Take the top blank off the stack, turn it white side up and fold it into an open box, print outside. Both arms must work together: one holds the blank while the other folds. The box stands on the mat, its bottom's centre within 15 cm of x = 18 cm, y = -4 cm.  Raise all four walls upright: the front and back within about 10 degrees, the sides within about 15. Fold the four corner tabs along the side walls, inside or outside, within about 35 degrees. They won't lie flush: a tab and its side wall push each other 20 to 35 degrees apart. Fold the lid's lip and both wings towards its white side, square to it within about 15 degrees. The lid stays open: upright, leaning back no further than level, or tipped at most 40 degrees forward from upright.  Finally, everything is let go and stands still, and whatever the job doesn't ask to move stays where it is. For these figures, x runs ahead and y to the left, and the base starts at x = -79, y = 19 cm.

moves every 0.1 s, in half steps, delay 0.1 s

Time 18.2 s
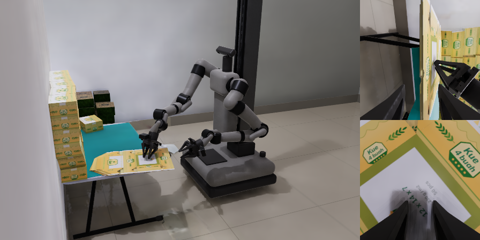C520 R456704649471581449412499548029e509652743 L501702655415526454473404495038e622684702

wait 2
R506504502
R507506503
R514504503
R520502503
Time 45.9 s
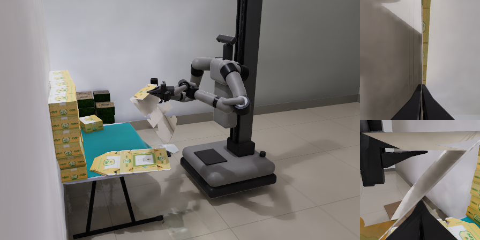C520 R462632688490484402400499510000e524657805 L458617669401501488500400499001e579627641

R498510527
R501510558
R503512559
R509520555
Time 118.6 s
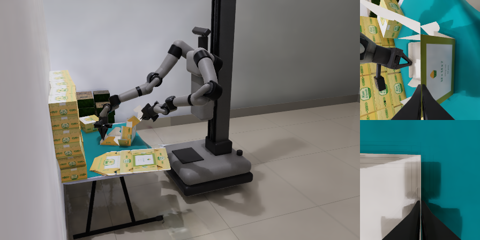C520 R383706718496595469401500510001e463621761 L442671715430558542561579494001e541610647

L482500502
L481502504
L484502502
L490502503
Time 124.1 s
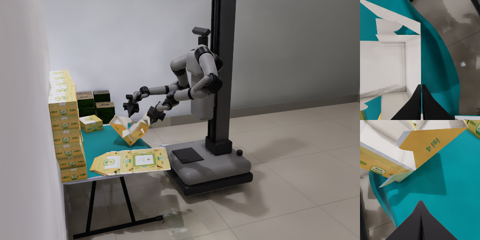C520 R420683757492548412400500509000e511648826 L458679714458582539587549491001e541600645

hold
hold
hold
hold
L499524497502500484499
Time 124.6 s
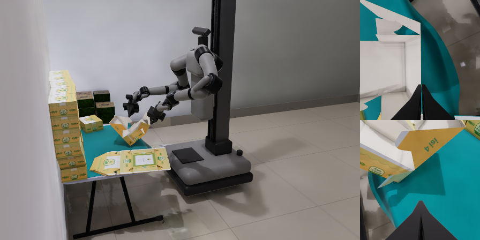C520 R419683758491547412400500510000e511648826 L458679714458582539587549491001e540601646

L498544495501500468499
L480544497498500467499
L465534508497500473499
L454526512499500480499
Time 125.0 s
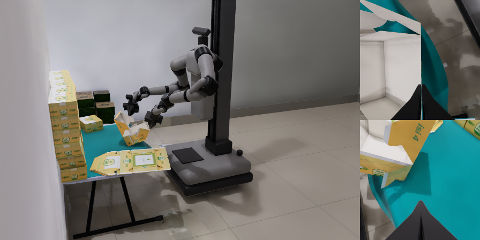C520 R419684758491547412400500510000e511648826 L455688713477590538596528492001e533605648

L449522510500502483499
L450522507499502485499
L451520509499502485499
L453516512499502487499
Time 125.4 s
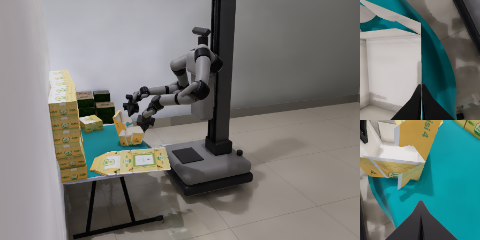C520 R419683758491547412400500510000e511648826 L445693713488592537598516492001e523611653

L454512512500500489499
L466508510500500494499
L476508508500502494499
L480510503500502494499
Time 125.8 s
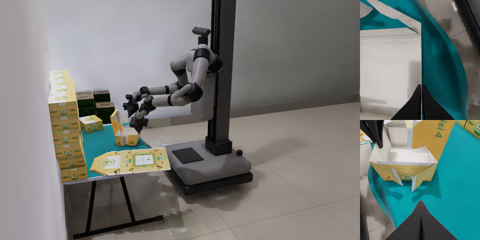C520 R419683758491547412400500510000e511648826 L440695715493593537599511492001e518614657

L478506502
L486504503501502498499
L490504503499502497499
L487506499500500496499
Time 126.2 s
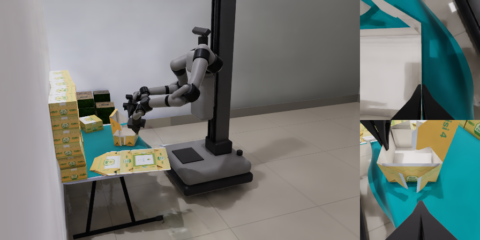C520 R419683758491547412400500510000e511648826 L436696715495593537599508492001e514615660

L483506500
L485506501499500497499
L490506503
L493504502
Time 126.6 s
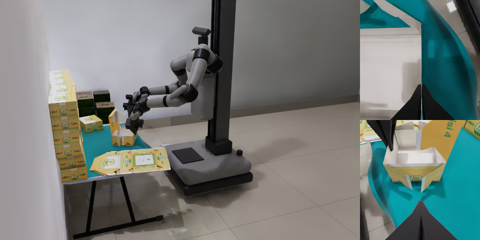C520 R419683757491547412400500510000e511648826 L434697715497593536599506492001e512616662

L496504499
hold
L499504497
hold
L499504497
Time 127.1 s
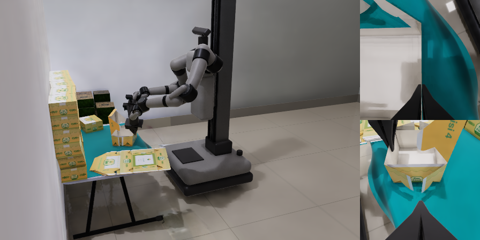C520 R419683757491547412400500510000e511648826 L433697715497593536599507491001e512616662

hold
L501504498
L501504498
hold
R500522483493500502540
R503542465487498501540
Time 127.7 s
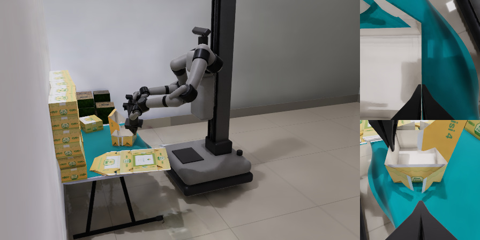C520 R419684756491545411400499510008e511649825 L433697715497593536599507491001e512616662

R505556453483498500531
R499550459487500501511
R493526474492500503500
R493514474495500502500
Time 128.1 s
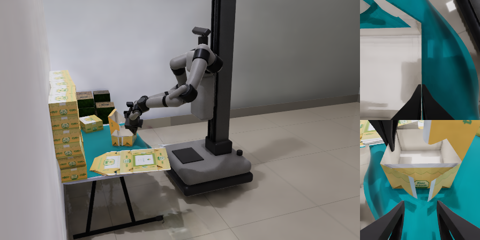C520 R421694748492536407400501509039e509652819 L433697715497593536599507491001e512616662

R496514473495500502500
R500518472
R498512478
R495504481
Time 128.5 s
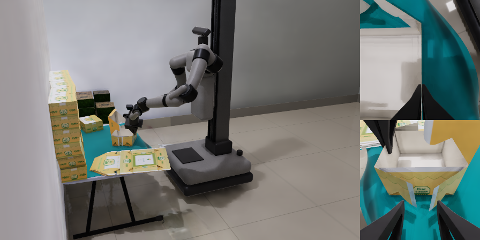C520 R420697743492534406400501509039e508653815 L433697715497593536599507491001e512616662

R495500481
R498502484
R499504485
R497502490
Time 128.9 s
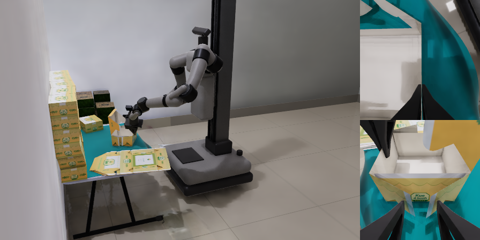C520 R420696740492533406400500509039e507654814 L433697715497593536599507491001e512616662

R498502489
R499504487
R500506489
R499504497
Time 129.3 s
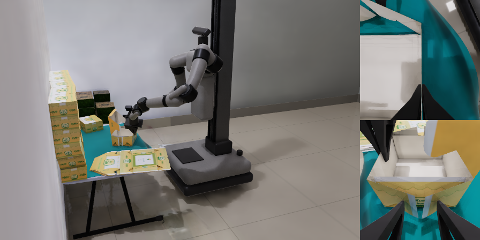C520 R420696738492533406400499509039e507654813 L433697715497593536599507491001e512616662

R497504501
R499506502
R499506502
R499506502500500500540
R500504500500500500540
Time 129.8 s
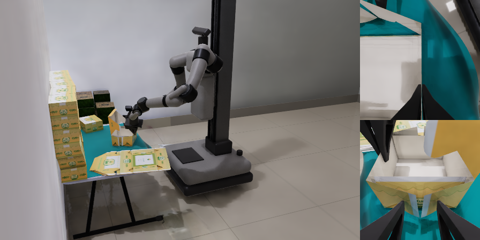C520 R419697738492534406400500509052e506654813 L433697715497593536599507491001e512616662

R500502500500500500537
R501500498500500500518
R500500500500500500508
hold
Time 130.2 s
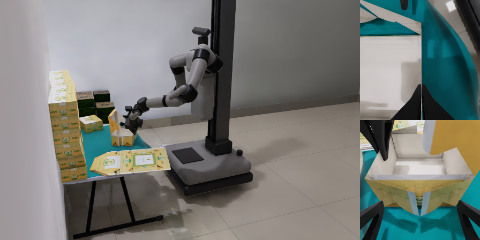C520 R419697738492534406400500509089e506654813 L433697715497593536599507491001e512616662

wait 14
L501502498501500498514
L501502498501500498513
L501502498500500500511
L500498504
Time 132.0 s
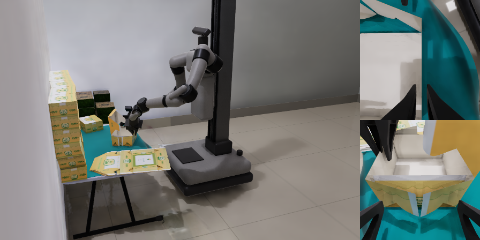C520 R419697738492534406400500509089e506654813 L433697714497593536599506492013e512616662

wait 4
L501476492
L503450482
R500502496 L504446463506494500500
R499502491 L501456447511486500500
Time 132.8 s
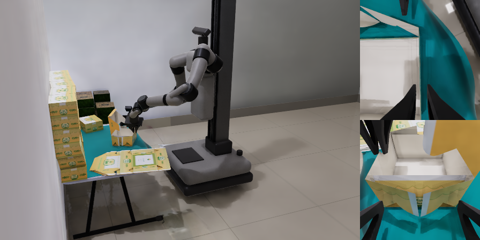C520 R419697738492534406400500509089e506654813 L434689712496591540599508493013e515613658

R498502489 L504476439519478501500
R497502486 L503488441525474501500
R497502492 L503494443527472502487
R497502497 L506500446528474500487
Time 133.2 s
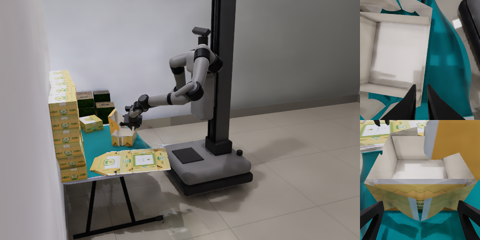C520 R419696737492533406400500509089e506654812 L433685702488585551599509510003e521612654

R498504499 L496502449528474500500
L484506447527472502500
L466520450527472502500
L455528455528474500500
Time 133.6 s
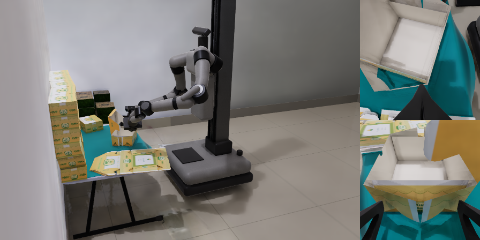C520 R419696736492534406400500509089e506654812 L429684692475574563596508529000e525616653

L469522480518484498500
L465516497519488501500
L449516489524484505500
L455518483519484501500
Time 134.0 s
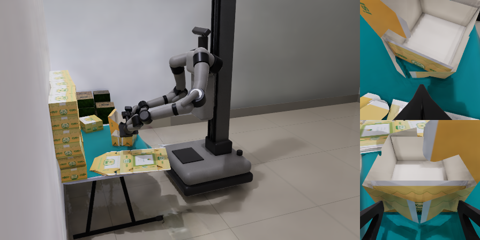C520 R419697736492534406400500509089e506654812 L418688684464563569590504543000e521622658

L465526501515490499500
L461526506515490501500
L465516512512492502500
L481518522
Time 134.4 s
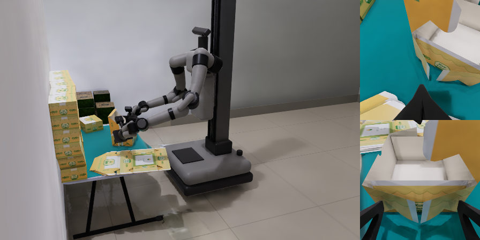C520 R419697736492534406400500509089e506654812 L412692684459558571587501549000e515626664

L484516524
L486514525
L488508519
L492504514
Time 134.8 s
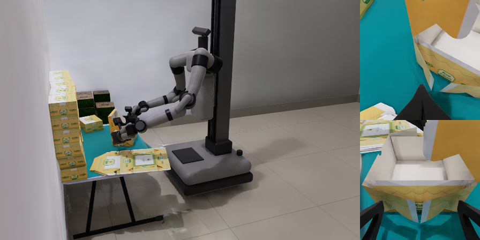C520 R419697736492534406400500509089e506654812 L410694688460557571587500549000e512628667

L497504514
L499504513
L503506514
L505504515
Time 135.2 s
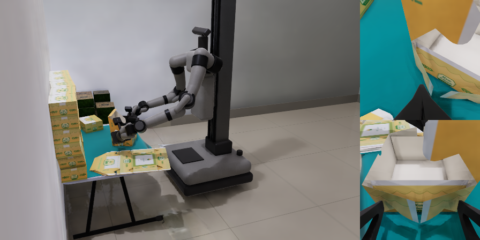C520 R419697736492534406400500509089e506654812 L410694691460557572587501548000e512628668

L504504512
L504506500
L504508495
L503506497
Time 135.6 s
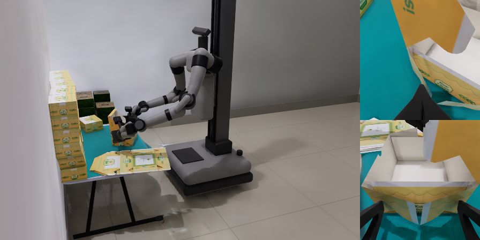C520 R419697736492534406400500509089e506654812 L410694692460557572588501548000e512628668

L503506499
L503506499
L503504499
hold
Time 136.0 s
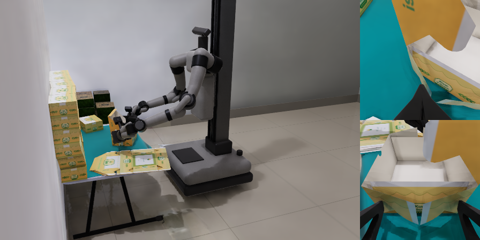C520 R419697736492534406400500509089e506654812 L410695692460557572587500549000e512629667

hold
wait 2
R501496520 L499496480
R503492537 L502490462
R504480551 L502470449
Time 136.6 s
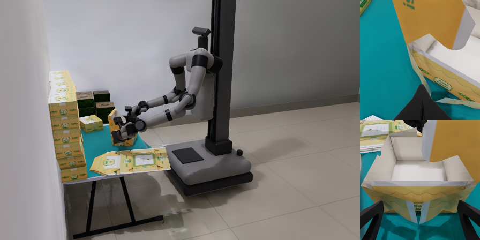C520 R418696739490534406401499510089e507654814 L411694690460557572587500549000e513628666

R511472549 L505456448
R513454544 L504436450
R511446543 L504424457
R513442539 L508422458497502501540
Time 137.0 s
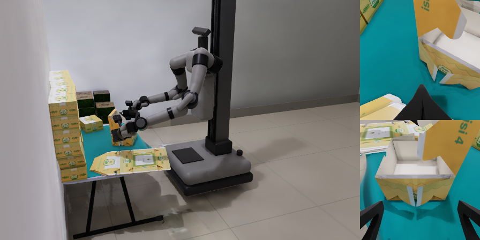C520 R419685750490533406401499510089e510651820 L412682680459556572587500550004e517623660

R513444537 L511428459498502499540
R513444537 L511428459498502499540
R513444537 L511424461498502499531
R511468521 L506452474498500499518
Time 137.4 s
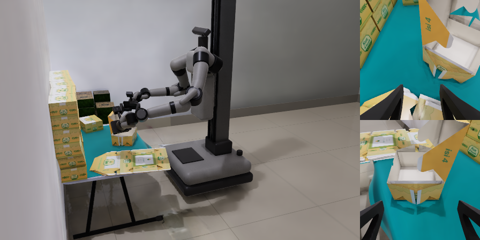C520 R419674757489533406401499511089e513649824 L414670673460557572587499549052e520618655

R511494504 L501480487497500501508
R512506496
R510502497
R505500498 L500502504
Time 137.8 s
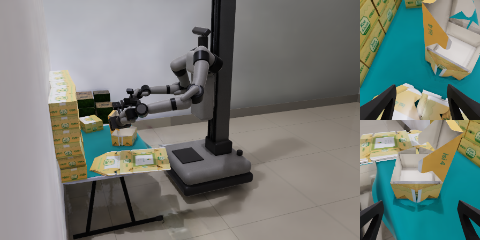C520 R420673758490534406400499510089e514649826 L414667671459557571587500550059e521615653

L501502503
hold
hold
hold
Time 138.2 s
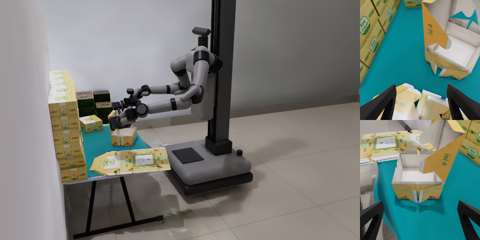C520 R420673758491534406400499510089e514648826 L414667671459557571587500550059e521615653

hold
hold
hold
hold
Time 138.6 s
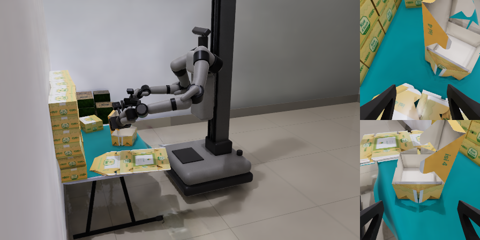C520 R420673758491534406400499509089e514648826 L414667671459557571587500550059e521615653

hold
hold
hold
hold
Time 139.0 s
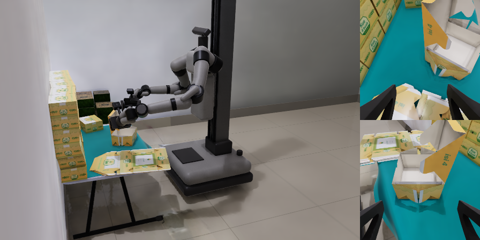C520 R420673758491534406400499509089e514648826 L414667671459557571587500550059e521615653

done
